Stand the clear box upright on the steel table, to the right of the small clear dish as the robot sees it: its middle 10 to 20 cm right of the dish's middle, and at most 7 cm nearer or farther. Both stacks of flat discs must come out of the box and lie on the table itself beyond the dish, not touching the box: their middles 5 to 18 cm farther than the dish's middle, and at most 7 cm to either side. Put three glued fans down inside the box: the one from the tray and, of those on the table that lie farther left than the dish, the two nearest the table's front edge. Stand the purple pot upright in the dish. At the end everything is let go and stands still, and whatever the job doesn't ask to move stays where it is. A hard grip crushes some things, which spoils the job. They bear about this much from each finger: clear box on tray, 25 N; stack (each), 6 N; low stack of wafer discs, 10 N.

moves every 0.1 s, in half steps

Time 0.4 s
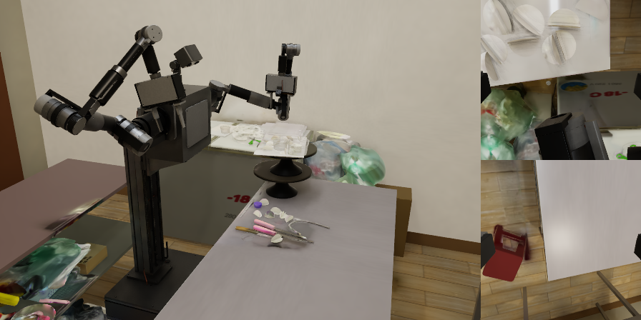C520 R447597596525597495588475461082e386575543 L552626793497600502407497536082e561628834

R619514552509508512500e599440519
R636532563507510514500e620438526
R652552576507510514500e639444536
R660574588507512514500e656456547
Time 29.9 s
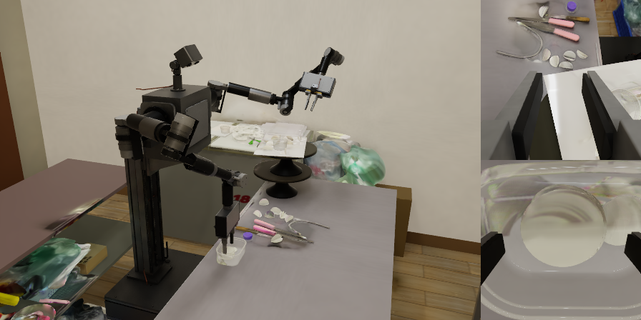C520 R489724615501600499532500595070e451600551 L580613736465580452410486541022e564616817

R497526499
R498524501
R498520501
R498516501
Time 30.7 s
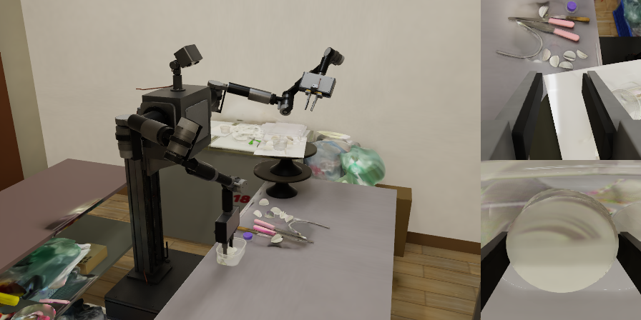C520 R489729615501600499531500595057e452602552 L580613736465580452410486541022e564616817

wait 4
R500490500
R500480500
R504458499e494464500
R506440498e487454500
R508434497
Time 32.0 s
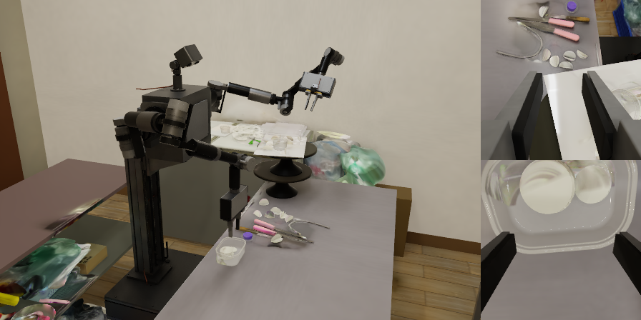C520 R497705616500600500543500590057e450590553 L580613736465580452410486541022e564616817

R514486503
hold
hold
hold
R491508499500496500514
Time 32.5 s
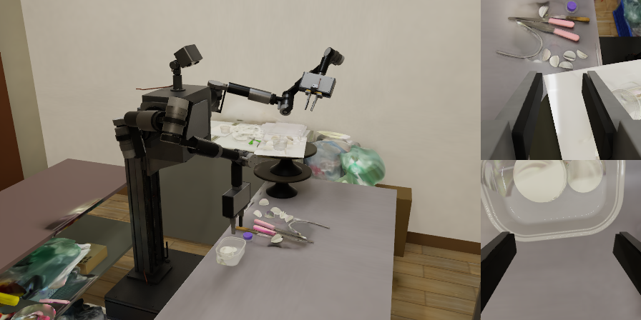C520 R498704617501600499543500590061e450588553 L580613736465580452410486541022e564616817

R482516498500492500514
R480520497500492500500
R484518497500494500500
R484516497500494500500
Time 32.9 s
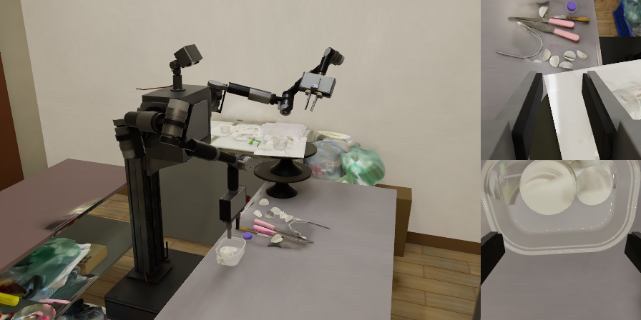C520 R494708616501600499539500592070e450590552 L580613736465580452410486541022e564616817

R484516497500494500500
R486514497500494500500
R489514498500494500500
R489512500
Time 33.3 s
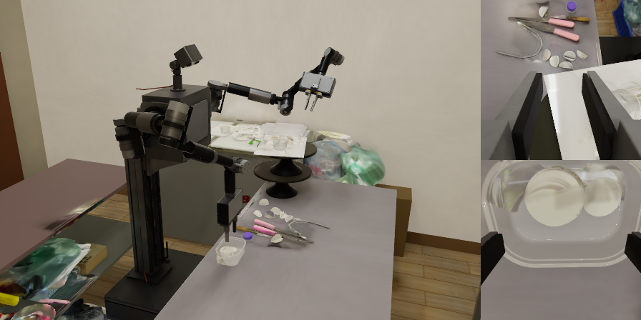C520 R492711616501600499535500594070e449591552 L580613736465580452410486541022e564616817

R489510500503496501500
R491508499
R495510498e503492503
R496510500500498500500e507492506
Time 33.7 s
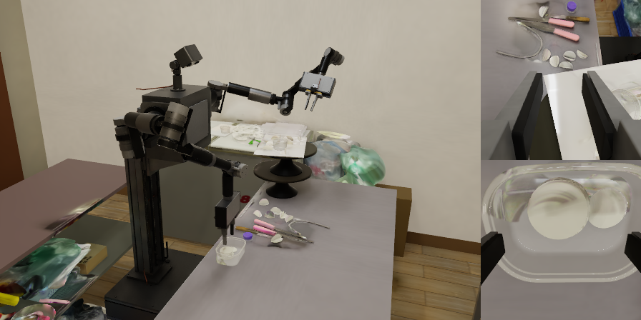C520 R489714615500600501533499594070e448592551 L580613736465580452410486541022e564616817

R494508496
R497508499
R498508501
R496506501
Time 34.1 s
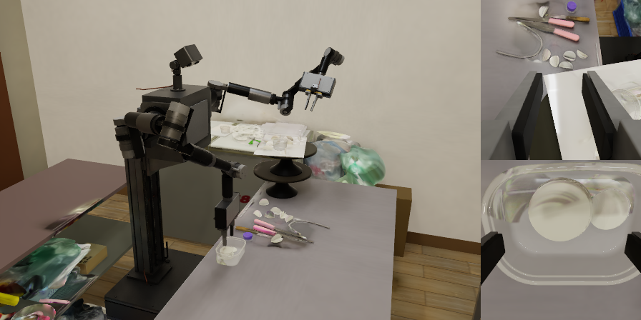C520 R489714615501600500533499595070e449591551 L580613736465580452410486541022e564616817

R496506500500498500500
R497506499
R500504500
R500504500
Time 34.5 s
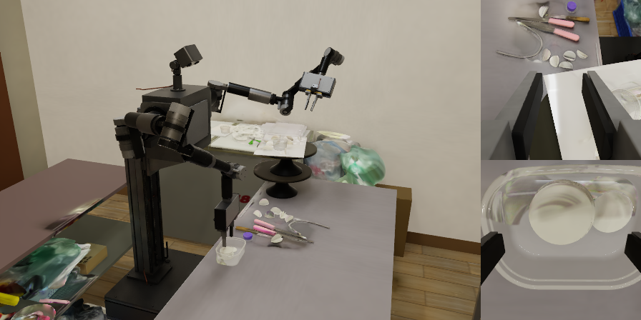C520 R489716615501600500532499595070e449592551 L580613736465580452410486541022e564616817

R500506500
R498506501e507492506
R498504501e507492508
R499504498
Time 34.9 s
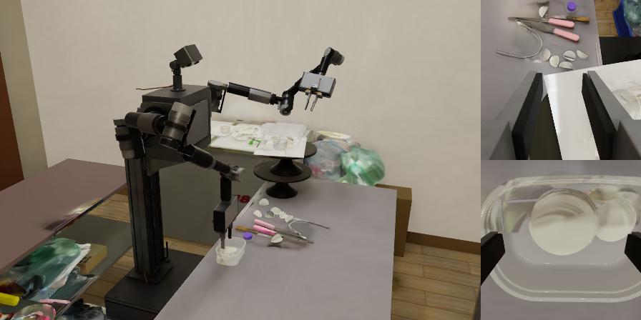C520 R488717615500600500531500595070e450592552 L580613736465580452410486541022e564616817

R502504499
R500504500
R500506500
R500506500
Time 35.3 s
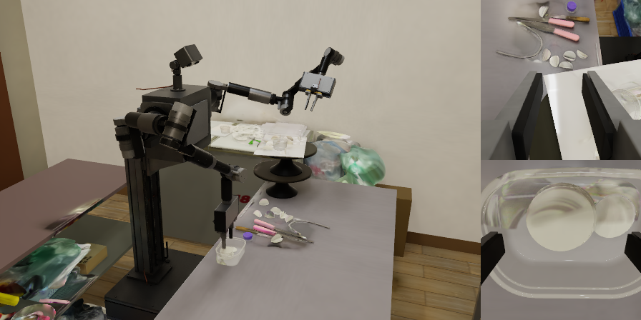C520 R489718615501600500531499595070e450592552 L580613736465580452410486541022e564616817

hold
hold
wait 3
R498510501498496501500
R496518501498494501500
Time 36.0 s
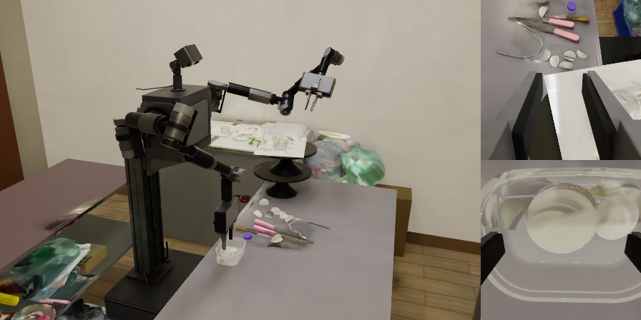C520 R488719615501600500530500595070e451592552 L580613736465580452410486541022e564616817

R496516501500494500500
R496516500500494500500
R496516501
R496514501500496500500
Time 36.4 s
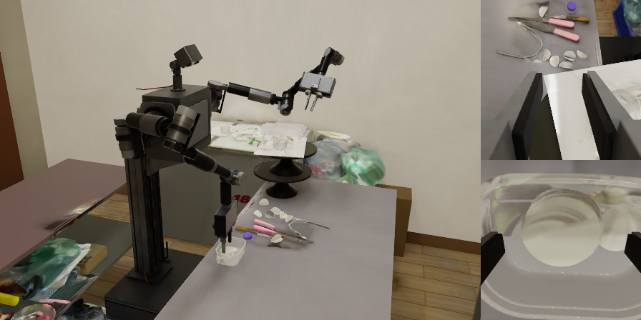C520 R488722615501600500527500596070e452594553 L580613736465580452410486541022e564616817

R498510501
R498510501
R498512501500498500500
R497512499
